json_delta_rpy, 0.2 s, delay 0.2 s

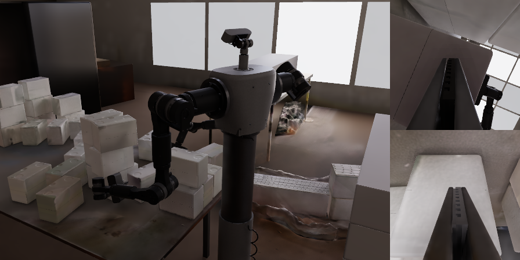R 544 31 125, -8 58 -81, -99 -14 -1, 0. L 525 346 124, 55 -80 -25, 38 -3 93, 0. Camera -1026 1155 1064, 72 -61 -34, -65 -76 0

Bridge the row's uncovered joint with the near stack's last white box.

{"right": {"position": {"x": 0.0, "y": 11.8, "z": -0.8}, "rotation": {"roll": -0.2, "pitch": 1.2, "yaw": -0.5}}, "left": {"position": {"x": -0.8, "y": -10.6, "z": -1.3}, "rotation": {"roll": -0.3, "pitch": -0.3, "yaw": 0.4}}}
